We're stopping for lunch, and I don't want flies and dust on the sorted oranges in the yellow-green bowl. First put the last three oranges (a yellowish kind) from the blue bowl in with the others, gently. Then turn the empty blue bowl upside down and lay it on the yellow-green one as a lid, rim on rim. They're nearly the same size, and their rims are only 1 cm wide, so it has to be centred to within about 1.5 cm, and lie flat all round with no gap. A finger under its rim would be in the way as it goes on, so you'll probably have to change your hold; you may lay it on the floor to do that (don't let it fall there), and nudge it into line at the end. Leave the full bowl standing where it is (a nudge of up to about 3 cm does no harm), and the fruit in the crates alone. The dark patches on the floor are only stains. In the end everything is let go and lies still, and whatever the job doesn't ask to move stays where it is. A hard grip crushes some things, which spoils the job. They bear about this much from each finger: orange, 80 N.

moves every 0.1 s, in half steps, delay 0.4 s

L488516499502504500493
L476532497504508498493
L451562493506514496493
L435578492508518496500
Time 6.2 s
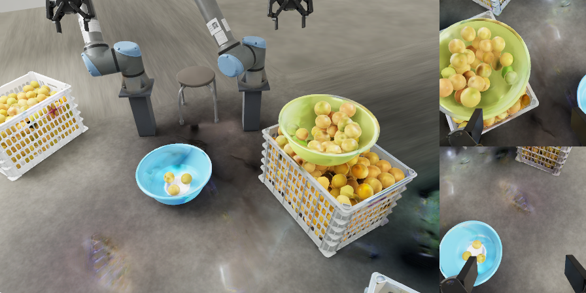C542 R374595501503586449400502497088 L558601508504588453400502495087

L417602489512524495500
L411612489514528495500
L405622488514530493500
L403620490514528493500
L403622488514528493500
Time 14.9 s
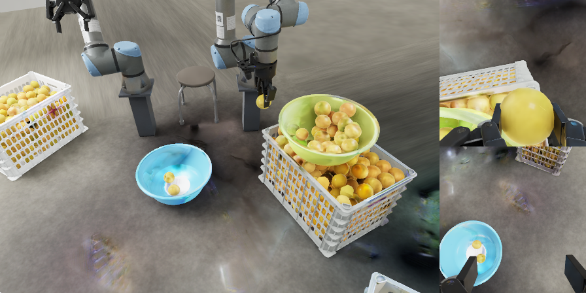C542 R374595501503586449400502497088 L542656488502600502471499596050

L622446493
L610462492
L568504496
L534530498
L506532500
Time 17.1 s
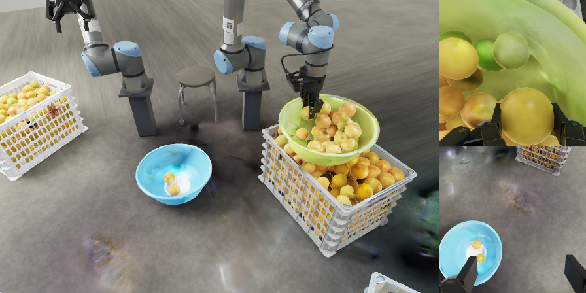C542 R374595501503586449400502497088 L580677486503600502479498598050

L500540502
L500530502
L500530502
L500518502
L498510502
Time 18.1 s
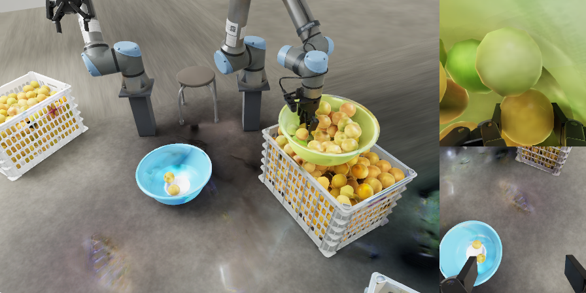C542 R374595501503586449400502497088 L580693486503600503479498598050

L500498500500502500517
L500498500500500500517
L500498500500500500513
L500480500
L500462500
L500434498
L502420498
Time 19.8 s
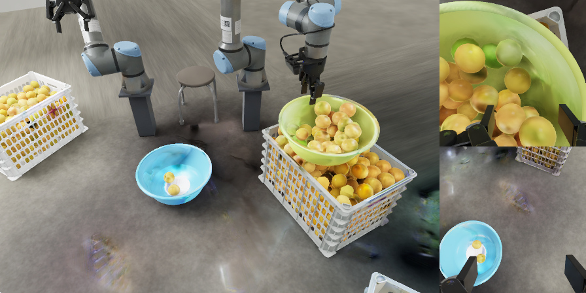C542 R374595501503586449400502497088 L571655486503600503474498597067

L359554490500478500500
L363566492498478500500
L371580494498480502500
L373586493500480500500
L377592493500482500500
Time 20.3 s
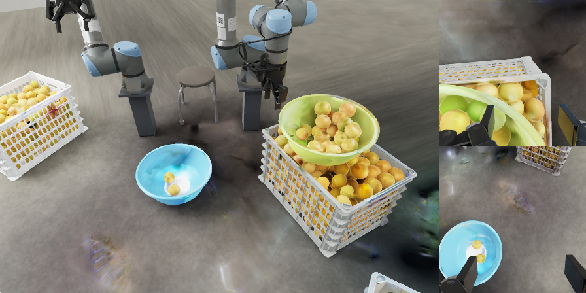C542 R374595501503586449400502497088 L537661483502600502457499590067

L377594493500480500500
L381594495500482500500
L379594493500480502500
L380594495500482500500
L379594493500480502500
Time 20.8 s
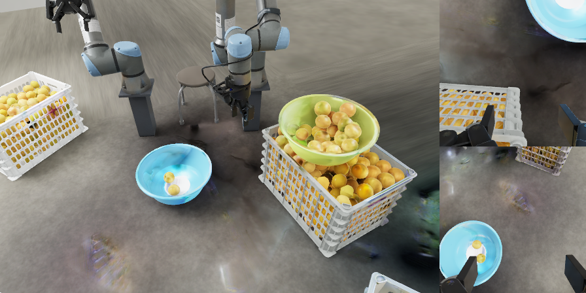C542 R374595501503586449400502497088 L509680481501600501443500582067

L379594491500482500500
L381594491498480500500
L379592491498482500500
L381592493500482500500
L379594491500484500500
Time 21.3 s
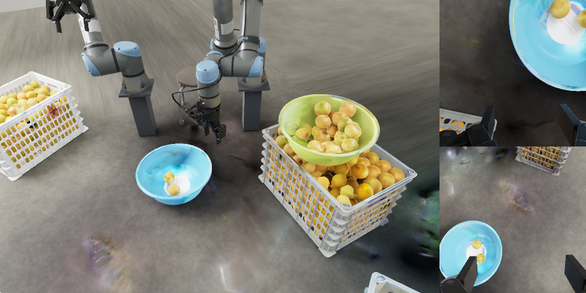C542 R374595501503586449400502497088 L482701480500600501431499572067

L379594493500486500500
L383596493500492500500
L389598494500494500500
L422612497
L452622499
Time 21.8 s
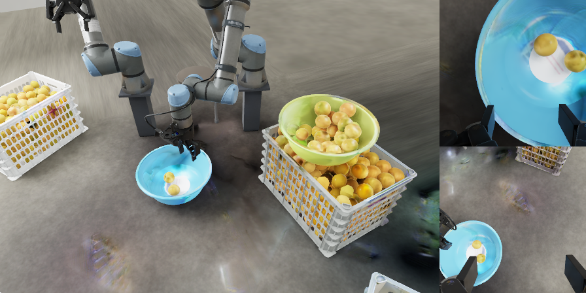C542 R374595501503586449400502497088 L454722478500600500422500562067

L482624499
L490618501
L498590500
L498568502
L498534500
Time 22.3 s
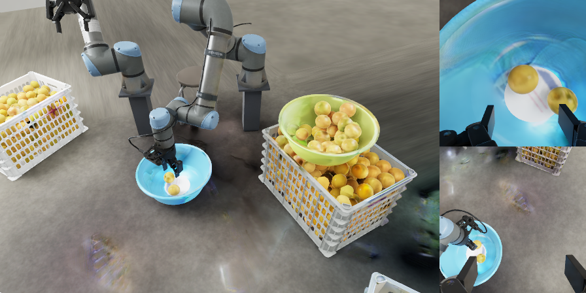C542 R374595501503586449400502497088 L438747477500600500420500560067

L498516502
hold
hold
L500510500500500500514
L500518500500500500514
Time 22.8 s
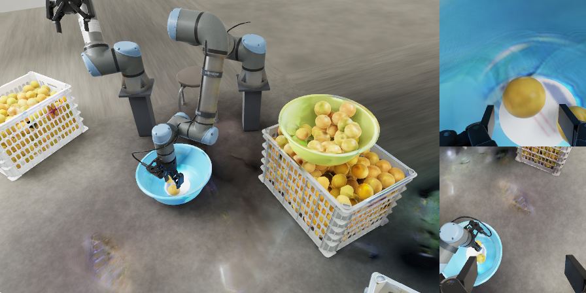C542 R374595501503586449400502497088 L438761477500600500420500560067

L498522500500500500514
L498520500
L498522500
L500522500
L500522500
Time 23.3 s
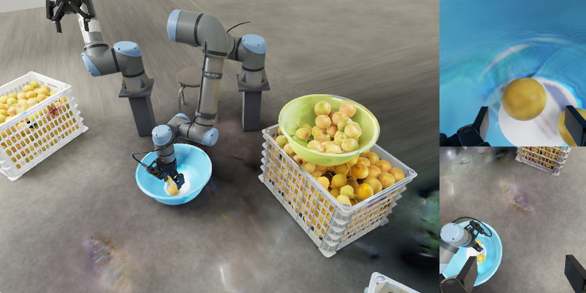C542 R374595501503586449400502497088 L438763477500600500420500560081

L500522500
L500522500
L500524500
L500524500
L500520500
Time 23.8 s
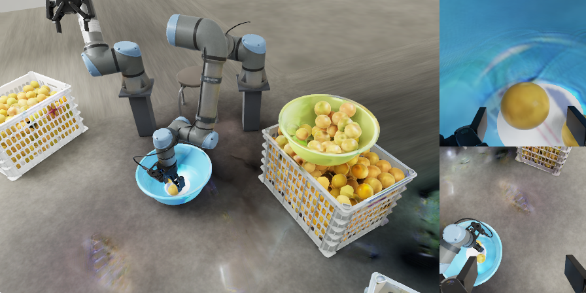C542 R374595501503586449400502497088 L438767477500600500420500560081

L500512500
L500504500
hold
hold
L500500500500500500460
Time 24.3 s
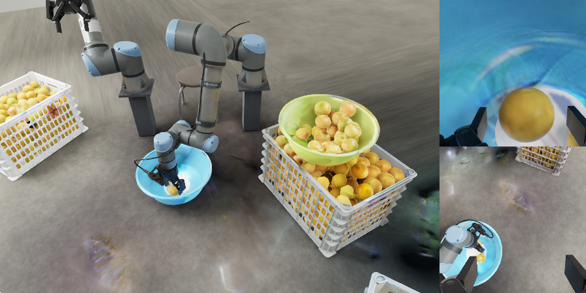C542 R374595501503586449400502497088 L438771477500600500420500560081

L500500500500500500460
L500498500500500500460
L500498500500500500460
L500498500500500500460
L500498500500500500460
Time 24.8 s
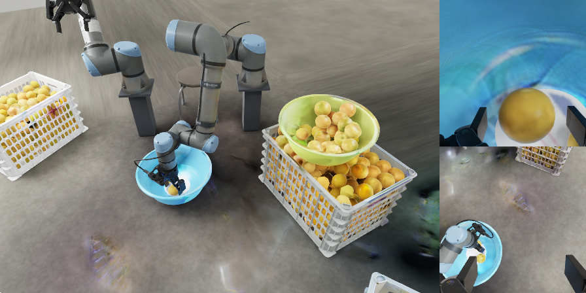C542 R374595501503586449400502497088 L438772477500600500420500560066

L500498500500500500460
L500498500500500500460
L500478500
L500458500
L500418498
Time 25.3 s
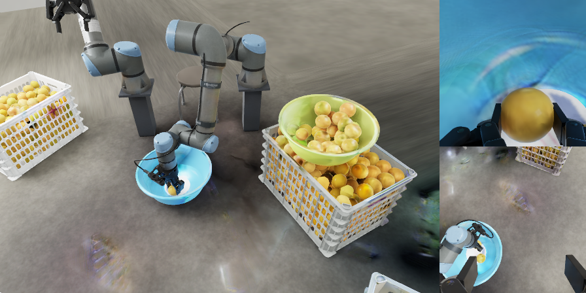C542 R374595501503586449400502497088 L438772477500600500420500560051

L500396498
L500370498
L502366500
L512360499500502500490
L524360499
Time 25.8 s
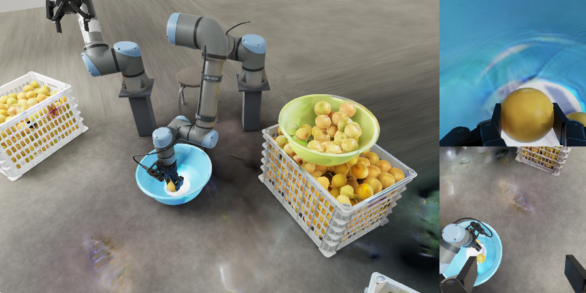C542 R374595501503586449400502497088 L438759477500600500420500560051

L562374498500510500490
L592392499500514500490
L616408497500520500490
L618410497500518500490
L622410497500520500490
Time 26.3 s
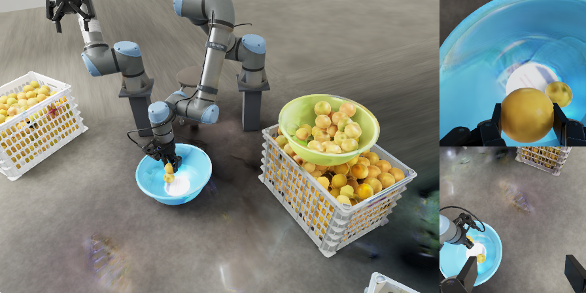C542 R374595501503586449400502497088 L442728477500600500421500562051

L622410497502520500490
L622410497502520500490
L622412499502518500490
L622412499500518500490
L620412499500520500490
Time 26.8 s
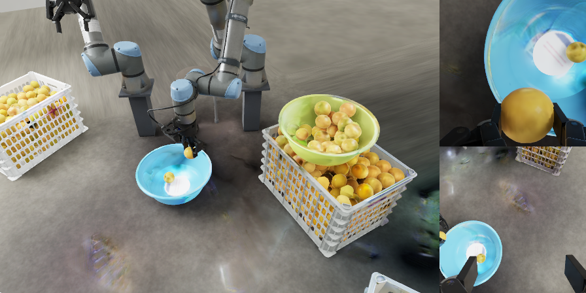C542 R374595501503586449400502497088 L469708476501600501432500573051

L620410497500520498490
L622412499500520498490
L624412497500518498490
L624410497500518500490
L622408495500518500490
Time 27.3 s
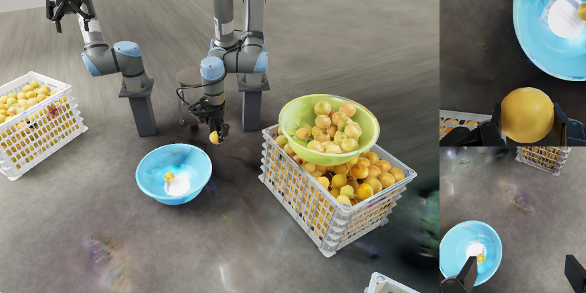C542 R374595501503586449400502497088 L496687476501600502444499583051

L622408497500520500490
L622410495500520500490
L624412497500520498490
L630420496500520498490
L634428496502520498490
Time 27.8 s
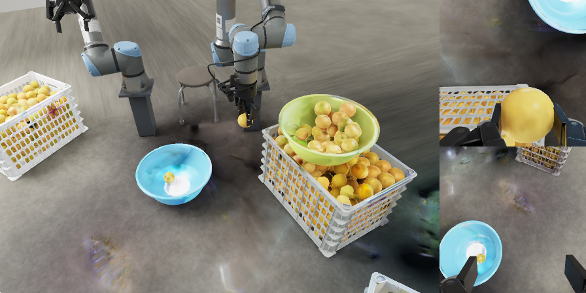C542 R374595501503586449400502497088 L524667476501600502457499590051

L642446496502520500490
L644460498500518500490
L648476499500514500490
L644480498500510500490
L602534496
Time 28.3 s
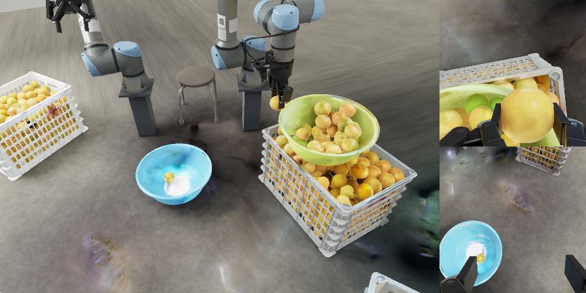C542 R374595501503586449400502497088 L554650475502600503472498596051

L560584496
L520620497
L510616497
L502604500
L502592502
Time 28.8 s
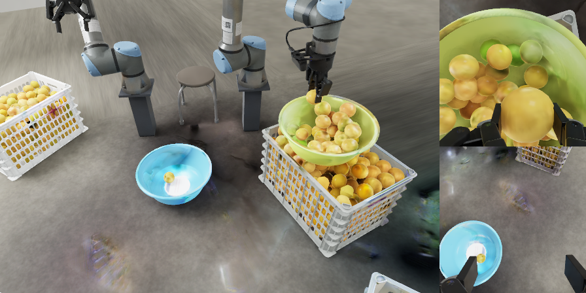C542 R374595501503586449400502497088 L580653475503600502479498598051

L502576502
L502568502
L502552502
L502542502
L502532500
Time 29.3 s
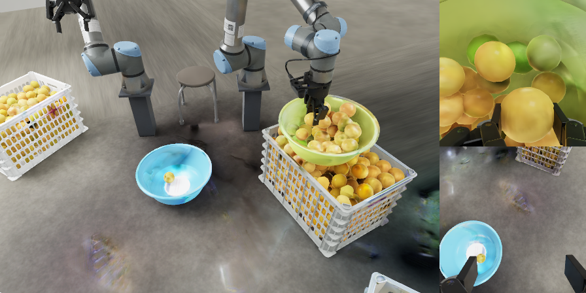C542 R374595501503586449400502497088 L581675475503600502479498598051

L502532500
L502520500
L502510502
hold
hold
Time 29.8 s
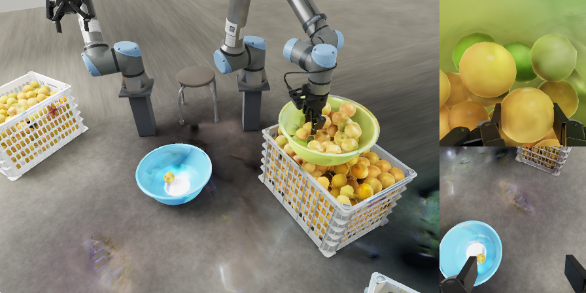C542 R374595501503586449400502497088 L581684475503600502479498598051

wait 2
L500502500500500500516
L500500500500500500516
L500500500500500500516
L500498500500500500512
L500480500
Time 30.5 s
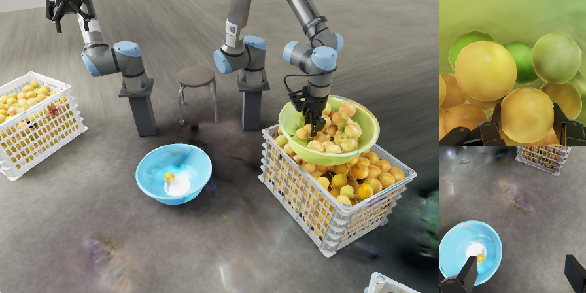C542 R374595501503586449400502497088 L582685475502600503479498598051

L500462500
L502432498
L502420498
L500392498
L496374498
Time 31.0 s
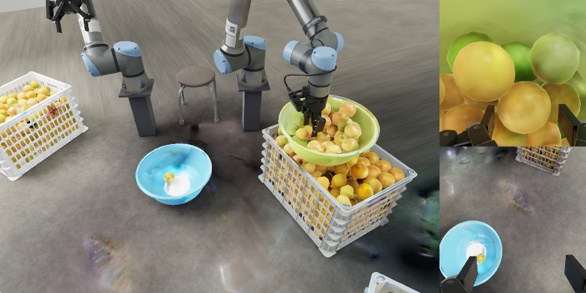C542 R374595501503586449400502497088 L581683475502600503479498598066

L462384504500498498500
L428408508500494498500
L383460515498492500500
L365490516498490500500
L349520521498490502500
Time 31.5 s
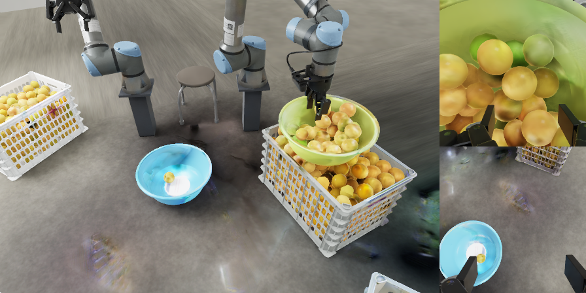C542 R374595501503586449400502497088 L580660476502600503479498598066

L351522521498488500500
L357538520498488500500
L359550520498488500500
L367566520498490502500
L367574520498490502500
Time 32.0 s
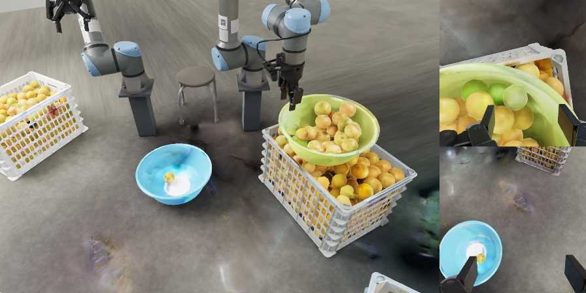C542 R374595501503586449400502497088 L551657480502600503472498596066

L371582518500490502500
L373586517500490500500
L375586517500492500500
L375586519500492500500
L377586519500490502500
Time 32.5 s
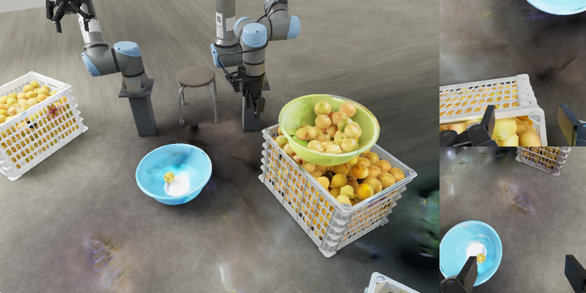C542 R374595501503586449400502497088 L520672484501600501463499593066

L377588519500490502500
L375586519498490502500
L373586519498490500500
L375586519500490500500
L375586517500490500500
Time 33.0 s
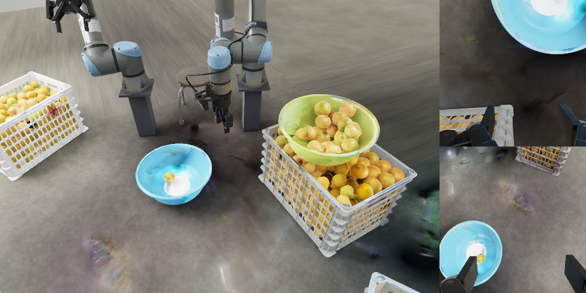C542 R374595501503586449400502497088 L492692488501600501456499590066

L377586515500492500500
L375586517498492502500
L377586517500492502500
L375584517498494502500
L379588517500496500500
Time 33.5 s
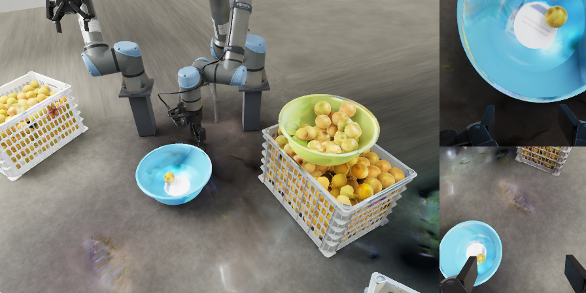C542 R374595501503586449400502497088 L464711492501600501450500586066

L383590517
L416606511
L448618507
L480622503
L488614503
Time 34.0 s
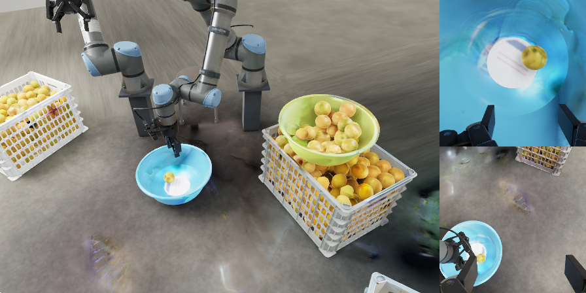C542 R374595501503586449400502497088 L436731496500600500446500584066

L496588500
L498566500
L498532500
L498514500
hold
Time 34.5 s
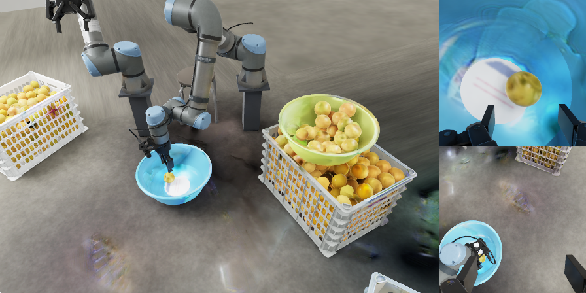C542 R374595501503586449400502497088 L430757497500600500446500584066

hold
L498506500500498500514
L498516500500498500514
L498520500500498500514
L498520500
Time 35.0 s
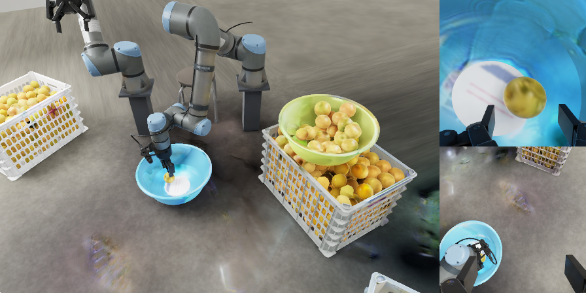C542 R374595501503586449400502497088 L430761497500600500446500584066

L498520500
L498520500
L498520500
L500520500
L500522502
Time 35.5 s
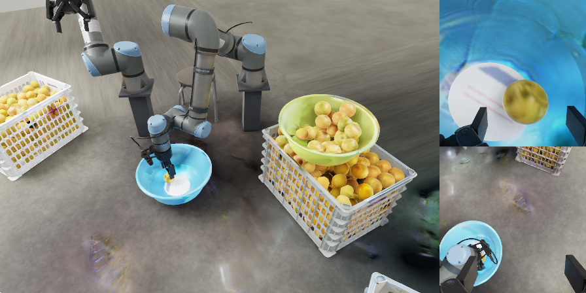C542 R374595501503586449400502497088 L430765497500600500445500584080

L500522500
L500522500
L500518500
L500510500
hold
